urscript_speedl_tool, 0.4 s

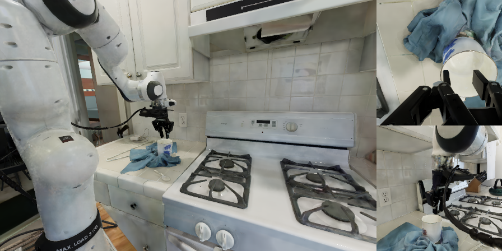R -144 247 831, 5 99 14, -88 -2 47, 32. Camera 396, -1 22 97, 100 4 0

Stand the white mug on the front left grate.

speedl(in_tool([-0.023, -0.026, 0.009, -0.01, -0.04, 0.13]), a=5)
rq_move(160)
